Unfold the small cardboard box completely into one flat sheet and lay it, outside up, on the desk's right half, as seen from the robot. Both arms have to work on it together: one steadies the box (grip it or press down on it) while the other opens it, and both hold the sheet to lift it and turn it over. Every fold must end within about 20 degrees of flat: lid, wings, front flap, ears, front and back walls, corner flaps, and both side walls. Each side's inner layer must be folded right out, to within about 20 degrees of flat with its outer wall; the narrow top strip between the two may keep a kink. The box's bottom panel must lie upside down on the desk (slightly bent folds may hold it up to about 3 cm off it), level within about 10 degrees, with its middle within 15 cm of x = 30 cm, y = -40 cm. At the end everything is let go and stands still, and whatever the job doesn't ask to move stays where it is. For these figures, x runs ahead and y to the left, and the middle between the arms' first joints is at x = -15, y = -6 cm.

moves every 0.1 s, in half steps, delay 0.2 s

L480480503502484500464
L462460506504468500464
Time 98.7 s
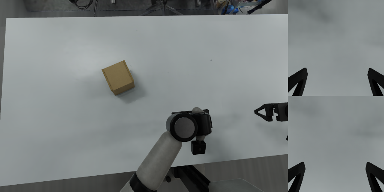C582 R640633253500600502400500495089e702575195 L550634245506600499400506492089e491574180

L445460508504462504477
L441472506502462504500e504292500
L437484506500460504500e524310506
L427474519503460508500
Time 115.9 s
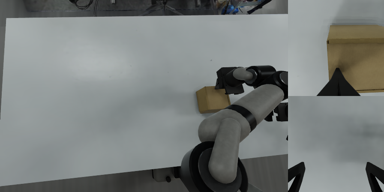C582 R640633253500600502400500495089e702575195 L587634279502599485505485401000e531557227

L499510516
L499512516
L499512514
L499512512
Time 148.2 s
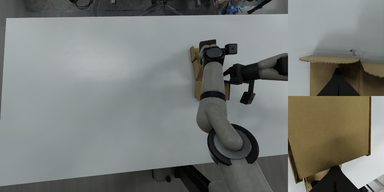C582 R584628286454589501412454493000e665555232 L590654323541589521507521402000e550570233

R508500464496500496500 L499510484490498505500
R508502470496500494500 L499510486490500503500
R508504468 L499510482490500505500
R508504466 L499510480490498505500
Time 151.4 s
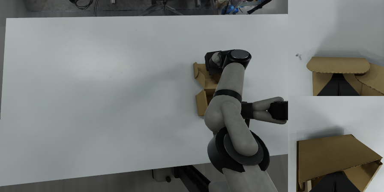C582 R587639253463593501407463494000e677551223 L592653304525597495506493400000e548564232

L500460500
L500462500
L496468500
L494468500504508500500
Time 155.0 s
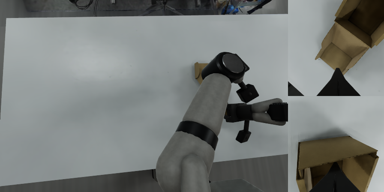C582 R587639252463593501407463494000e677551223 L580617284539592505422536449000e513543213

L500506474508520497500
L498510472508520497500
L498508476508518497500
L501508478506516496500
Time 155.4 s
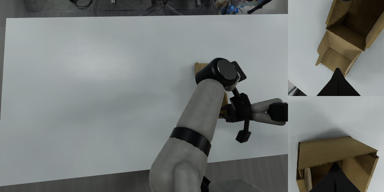C582 R587639252463593501407463494000e677551223 L579619279541591505417540462000e511544211

L503508480506516496500
L505510480506514496500
L503508484504512498500
L503506484504512498500
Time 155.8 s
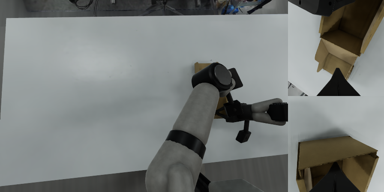C582 R587639252463593501407463494000e677551223 L579621276543590505414543473000e510545210

L505504488504510496500
L505502488504508496500
L505502490502508498500
L505502490502508498500
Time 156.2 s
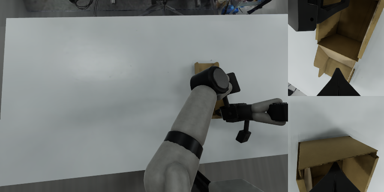C582 R587639252463593501407463494000e677551223 L579623274544590505413544479000e510546210

L507504492504508498500
L507504492504508498500
L509502491504510496500
L509502491502510496500
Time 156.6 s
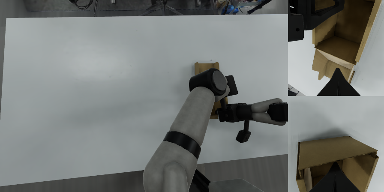C582 R587639252463593501407463494000e677551223 L579625272544590504412544484000e509547210

L509502491502508496500
L508502495504508498500
L508502495504508498500
L511500493504510496500
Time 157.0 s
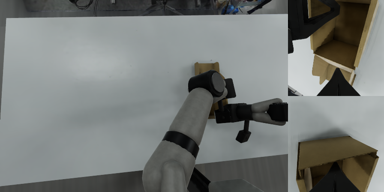C582 R587639252463593501407463494000e677551223 L579627271545589503411545489000e509548210

L511498493504508496500
L510496495
L508494497
L506494500
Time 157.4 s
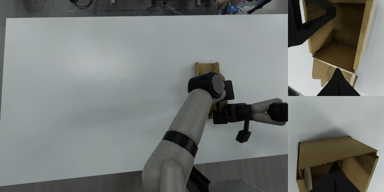C582 R587639252463593501407463494000e677551223 L579628270546589503411546494000e509548210

L506494500
L504494500
L502496500
hold
hold
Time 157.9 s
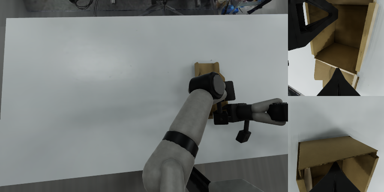C582 R587639252463593501407463494000e677551223 L580628270547588503412547494000e509549210

hold
R500498498500502504500 L506510500
R500498494500504506500 L512520497500502500500
R503498492499506508500 L514526495
R503496492499506508500 L516530495498502500500
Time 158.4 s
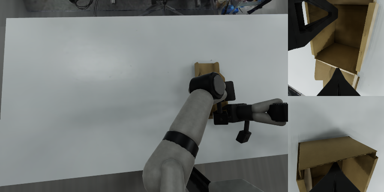C582 R587639251462592500408462495000e678551222 L581629269546589503412546495000e509549210

R502496496502504506500 L510524497
L508526501500502500500
L504530504
L504532502
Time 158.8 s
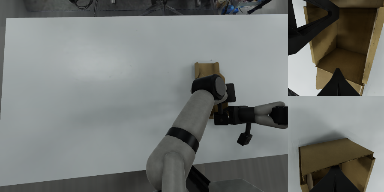C582 R588639250459591501409459497000e680551221 L584632269547588502412547498000e510552212

L506528502498500500500
L504526504
L502522502
R500500496 L501512508
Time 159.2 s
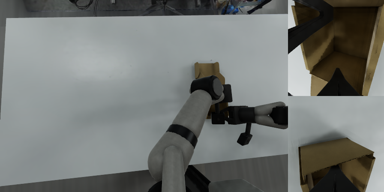C582 R588639250458591502409458497000e680551221 L585638269547588501412547498000e511555213

R501500490 L499506514
R501502486 L499504516
R501502486 L499504512
R501502484 L495504514
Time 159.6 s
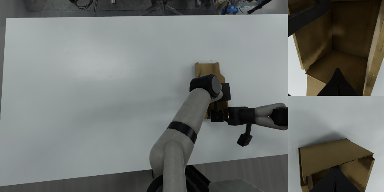C582 R588639249458591503409458498000e680550220 L585639271547588501412547498000e513557215

R501502482 L493504516
R501502478 L491506517
R502504476 L491506519
R500506474 L489504521
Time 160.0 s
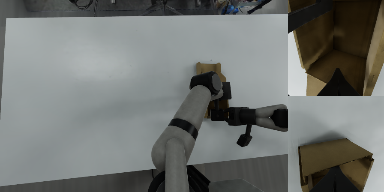C582 R588638249458591505409458498000e681550220 L586639272548588499412548499000e514558216

R499504480 L491504517
R502506476 L489504519
R502506472 L489504521
R500508468494496500500 L486504525
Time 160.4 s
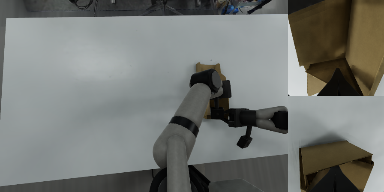C582 R588638248458591506409458498000e681550219 L586639273548588499412548499000e515558217

R500508464494496500500 L486504527
R501508460492496499500 L484504529504496504500
R499510458490494499500 L482504529504494504500
R497510458490494499500 L480504529504492504500e498510500
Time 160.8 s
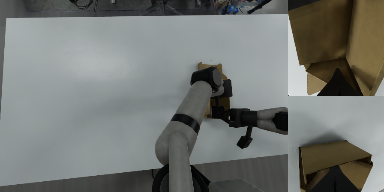C582 R588637249458590508409458499000e682549219 L588639273549587497413549500000e516559218

R499512458490494499500 L480504527504492504500e496510498
R499512458490494499500 L478506525506492506500
R499512458490492499500 L478504525506492506500
R497512458490492499500 L476504525506492506500
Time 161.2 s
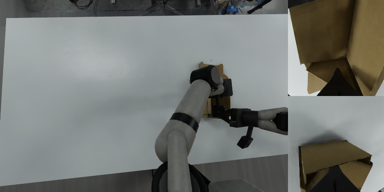C582 R588637249458590508409458499000e682549218 L589639274550586496414550500000e516561218

R497512458490492499500 L476504527506492506500
R499512460490494499500 L476504527506492506500
R499512460490494499500 L476504527506492506500
R499512456490494499500 L476504529506492506500
R497512454490492499500 L476504532506492506500
R497512454490492499500 L476504532506492506500
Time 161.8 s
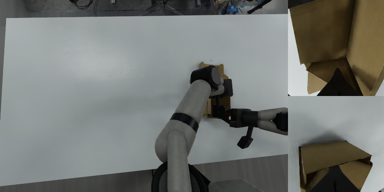C582 R589637249458590508409458499000e682549218 L589639273550586496414550501000e516561218

R497512452490492499500 L476504530506490506500
R497512452488492499500 L476504530506490506500
R497512452488492499500 L476504530506490506500
R497512452488492499500 L476504530506490506500
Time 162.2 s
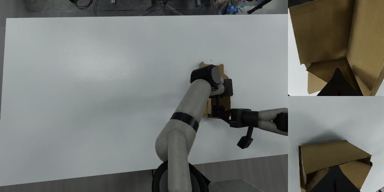C582 R589637249458590509409458499000e682549218 L589639274550586496414550501000e517561219

R497514452488492499500 L474504530506490506500
R497514452488492499500 L476504530506490506500
R497512452488492499500 L476504530506490506500
R497514450488492499500 L476504534506490506500
R498514446488492499500 L476504536506490506500
R498514446488492499500 L476504536506490506500
R498514446486492499500 L474504534506490506500
R498514446486492499500 L474504534508490507500
R496514446486492499500 L474504534507490509500
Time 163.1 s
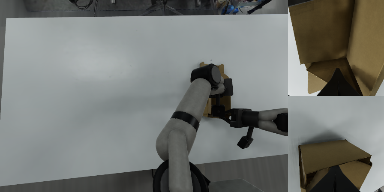C582 R589637249458590510409458499000e682549218 L589639274551586495414551501000e517562219

R496514446486492499500 L474504534507490509500
R496514446486492499500 L474504534505490508500
R496514446486492499500 L474504534505490508500
R496514446486492499500 L472504534507488509500
R496516442486492499500 L472504536507488509500
R496514440486492499500 L471504540508488507500
R496514440486492499500 L471504538508490507500
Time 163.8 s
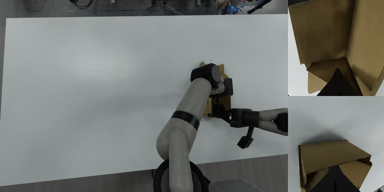C582 R589637249458590510410457499000e682549218 L589639274551586495414551501000e517562219

R496516438486490499500 L471504538507490509500
R494516437486490499500 L471504538507488509500
R494516437484490499500 L471504538505488508500
R494516437484490499500 L471504538505488508500
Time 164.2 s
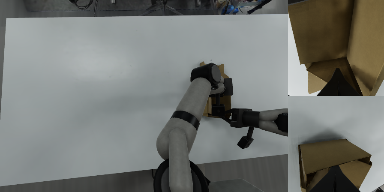C582 R589637249458590511410457499000e683548218 L589639274551586495414551502000e518562219

R494518437484490499500 L472504536507488509500
R496518438484490499500 L472504536507488509500
R494518437484490499500 L472504536507488509500
R493516449484490499500 L472504528507488509500
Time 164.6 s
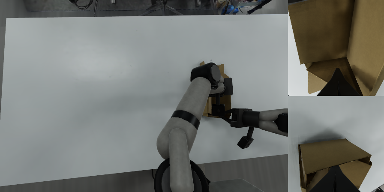C582 R589636249458590511410457499000e682548218 L589639274551586494414551502000e517562219

R492514461484490499500 L473502518507488509500
R492512473486490499500 L473502510507488509500
R491508487490492499500 L472500504505490508500
R492504501492494499500 L474500498504492506500
R493500512 L480500495502494506500
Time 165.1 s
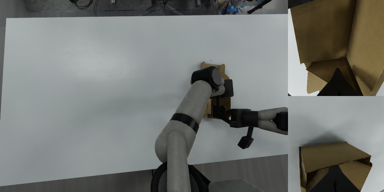C582 R588638248458590505409458499000e681549219 L588638273550587498413550500000e515560217

R505472516497500486540 L473464482501500508500
R515444521498504474540 L466424466501506510500
R512444527501502478531 L464438474501504510500
R505464520503500488511 L465474480501502508500
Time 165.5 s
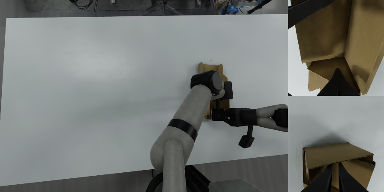C582 R590635249466594501406466502029e680548220 L585632269547588499412547501000e512556214

R509486509499500490500 L474502472498502506500
R511488509499500492500 L478504468498502506500
R511486513499500492500 L479498477
R511484515501502492500 L481496481500502504500e485496483
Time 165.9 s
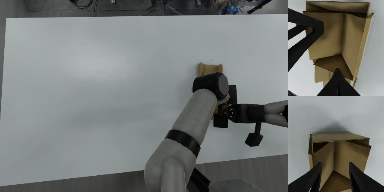C582 R592630251472596501404472502039e679543220 L580628265544590499410544503000e509549209

R509486515501502492500 L481498483e487500485
R505486512500500494500 L481502485500502506500
R505488512500500494500 L483506483
R505492514500500494500 L487506489
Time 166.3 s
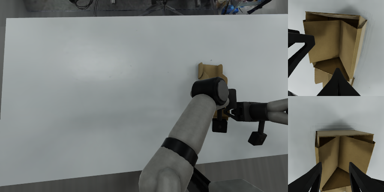C582 R594628253477597500403477503039e679541220 L578626262543590499410543504000e506548207

R507494514500500494500 L490506493
R507494516500500494500 L492504495
R505494514500500494500 L492504495
R503496514 L492506495
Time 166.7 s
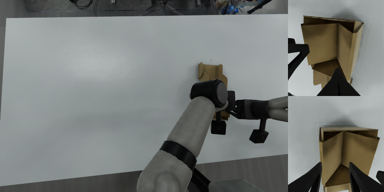C582 R596628255481598500402481504039e678541220 L578626261542591499410542505000e506547206

R505496510500500494500 L494504498
R505494512500500494500 L496502498
R503494512500500494500
R503494514
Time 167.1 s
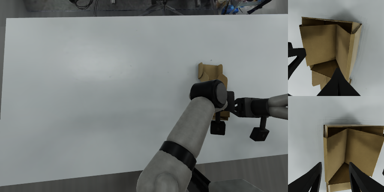C582 R597628256484599500401484504039e677540221 L577627261542591498409542505000e506547206

R505494512500500496500
R505494512500500494500
R505496512
R503494512500500496500
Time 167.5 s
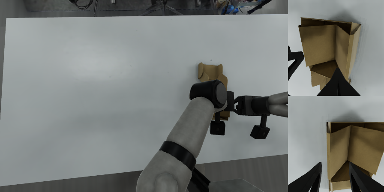C582 R598628258487599500401487505039e677540221 L577627261541591498409541505000e506547206

R503494512
R499494508
R498494506
R498494506
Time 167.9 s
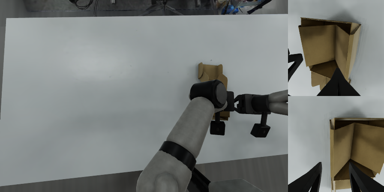C582 R599628259488599500401488505039e676540221 L577627261541591498409541505000e506547206

R498494504
R498494504
R498496504
hold
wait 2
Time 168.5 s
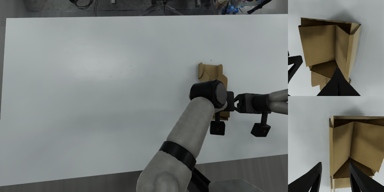C582 R599627259489599500401489505039e676540222 L577627261541591498409541505000e506547206

hold
R500510500500500498500
R500518500500502496500
R500524498
R502526498
R506526496498502496500
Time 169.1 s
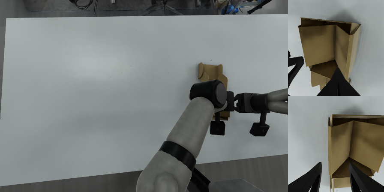C582 R598628260490599501401490505039e675541222 L577627261541591498409541505000e506547206

R504524496
R502520496
R502520496
R502518498
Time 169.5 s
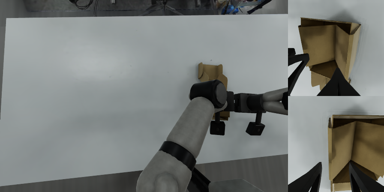C582 R598631260491600500401491505039e674542223 L577627261541591498409541505000e506547206

R502518496500502498500
R504518496
R502518496
R502518496498502498500
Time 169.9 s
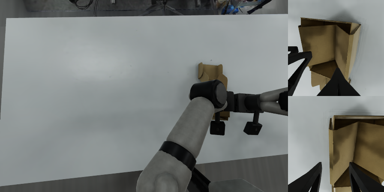C582 R599633260492600500400492506039e674543224 L577627261541591498409541505000e506547206

R502518496
R500518496
R502518496
R504520496500500496500
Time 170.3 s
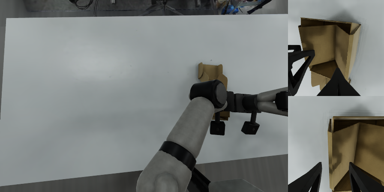C582 R598635260493600500400493506039e673544225 L577627261541591498409541505000e506547206

R502518496
R502516494
R504512496498502498492
R504510496498502498492
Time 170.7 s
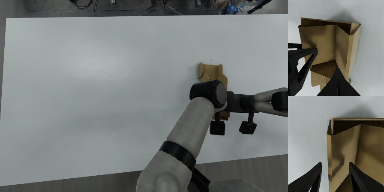C582 R598637260494600500400494506039e673545225 L577627261541591498409541505000e506547206

R504508496500502500485
R502506496500502500485
R502506494498500500485
R502508494498500500491
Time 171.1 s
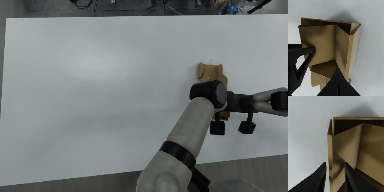C582 R598638260494600501400494507020e673546225 L577627261541591498409541505000e506547206

R502506494500500500493
R502506494498500500493
R502506494498500500494
R502506494498500500504
